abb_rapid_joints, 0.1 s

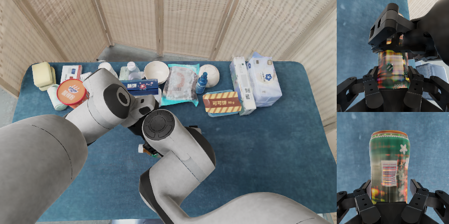R joints 5 -2 27 -146 -12 139 87, 375 -46 134, 0 -18 -98, -100 1 -1, 66. L joints -28 13 15 -130 -48 108 51, 386 5 150, -47 -58 -67, -81 -1 58, 52. Camera 255 -1 841, 35 -2 -94, 0 -100 2
T_ROB_R: MoveAbsJ [5.0,-1.8,26.7,-146.3,-12.3,138.8,87.1], vmax, fine, tool0;
T_ROB_R: g_MoveTo 66.4;
T_ROB_L: MoveAbsJ [-27.7,13.3,14.5,-129.8,-48.0,107.7,50.5], vmax, fine, tool0;
T_ROB_L: g_MoveTo 51.7;

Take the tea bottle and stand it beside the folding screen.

T_ROB_R: MoveAbsJ [4.8,-0.1,26.8,-145.1,-12.6,138.8,87.5], vmax, fine, tool0;
T_ROB_R: g_MoveTo 40.2;
T_ROB_L: MoveAbsJ [-27.7,13.4,14.5,-129.7,-48.1,107.7,50.6], vmax, fine, tool0;
T_ROB_L: g_MoveTo 39.8;
